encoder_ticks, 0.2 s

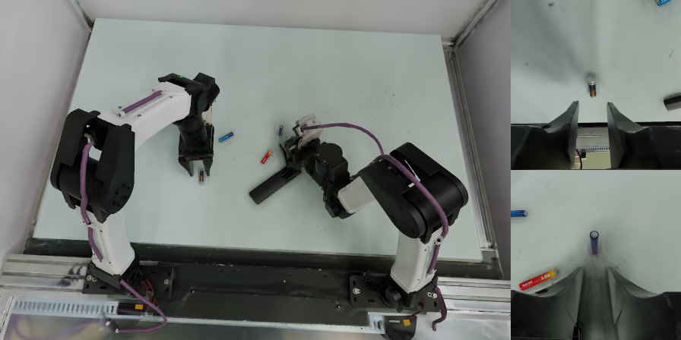R joints 34 117 33 68 0 1, 373 -57 18, 80 53 -28, 55 -83 0, 34. L joints -22 115 80 -63 5 -25, 273 168 40, -15 -3 -99, 6 -100 2, 34. Camera -27 21 821, 36 1 -93, 5 -100 1
2429,3381,2419,2823,2051,2054,34,1801,3357,2963,1335,2105,1766,34

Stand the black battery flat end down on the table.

2427,3277,2393,2786,2042,2055,34,1802,3346,2958,1348,2107,1768,34
